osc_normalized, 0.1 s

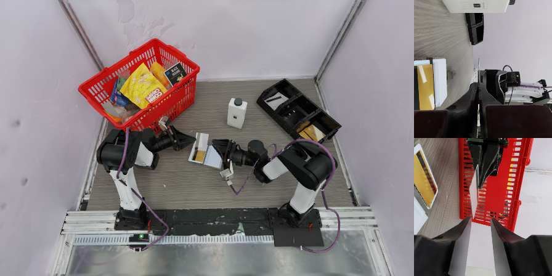R 278 1 122, 27 96 -11, 2 11 99, 28. L 319 97 106, 45 -89 -7, 1 -7 100, 0. Camera -171 10 952, 50 2 -86, -1 -100 -3

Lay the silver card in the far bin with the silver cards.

[0.000, 0.000, -0.003, 0.000, 0.000, 0.000, 0.36, 0.000, 0.000, 0.000, 0.000, 0.000, 0.000, 1.00]
